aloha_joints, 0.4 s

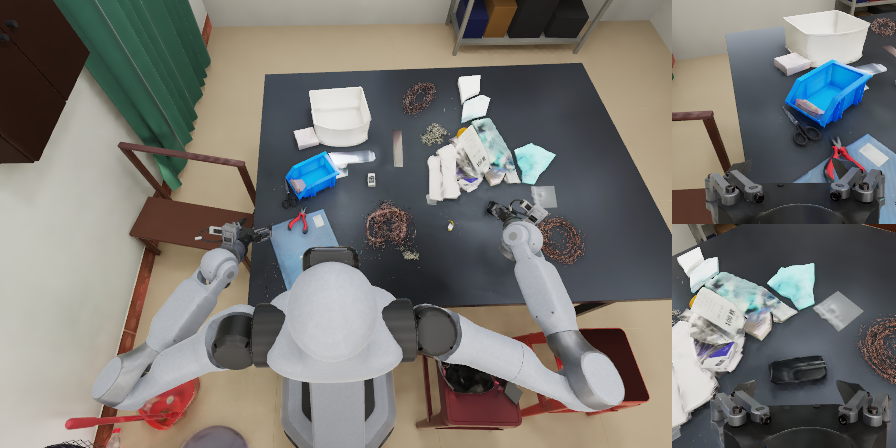R joints -132 22 96 115 119 -24 43, 415 -609 168, 62 -36 -69, -62 -77 -14, 90. L joints 91 -30 -46 -139 -75 42 -29, 431 249 158, 78 -20 -60, -26 -97 -1, 90. Camera -142 -8 1231, 46 -1 -89, -4 -100 -1
[1.597, -0.519, -0.809, -2.432, -1.316, 0.735, -0.505, 1.00, -2.307, 0.384, 1.681, 2.006, 2.082, -0.425, 0.757, 1.00]

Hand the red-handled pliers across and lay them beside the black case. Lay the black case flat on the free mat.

[1.182, -0.397, -0.375, -2.392, -1.580, 0.738, -0.786, 1.00, -2.284, 0.037, 1.565, 1.856, 2.376, 0.003, 1.101, 1.00]
